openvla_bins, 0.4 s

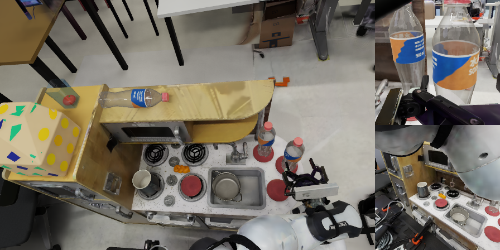R 428 138 980, -6 -78 63, 98 -17 -11, 84. Camera 1141, -19 -49 -85

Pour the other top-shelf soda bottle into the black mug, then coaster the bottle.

124 153 103 126 129 127 255
